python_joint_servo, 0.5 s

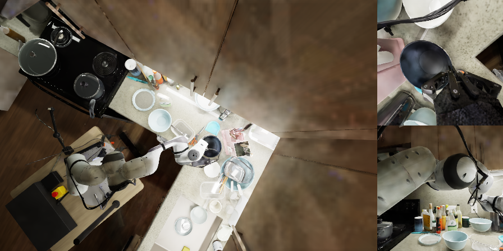R joints -33 53 4 -69 -3 134 -88, 699 -407 215, 17 -10 -98, -85 49 -20, 6. Camera 692 -266 1555, 4 4 -100, 76 -65 0
arm.servo_j([-0.580, 0.922, 0.076, -1.208, -0.048, 2.330, -1.536])
arm.gripper.move(0.006)

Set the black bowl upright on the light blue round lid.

arm.servo_j([-0.590, 0.795, 0.084, -1.254, -0.042, 2.250, -1.549])
arm.gripper.move(0.000)
